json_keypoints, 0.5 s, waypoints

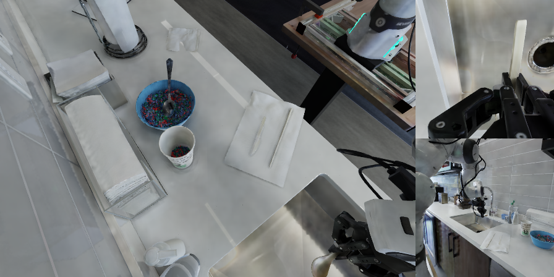R 627 376 258, 21 -1 -98, 1 100 -1, 11. Camera 837 218 739, -24 -37 -90, -83 55 0
{"arm": {"points": [602.0, 376.9, 375.8, 627.0, 360.4, 258.6, 627.3, 391.5, 258.4]}}

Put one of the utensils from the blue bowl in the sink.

{"arm": {"points": [603.6, 412.1, 303.1, 634.8, 403.2, 187.2, 633.8, 423.2, 187.1]}}
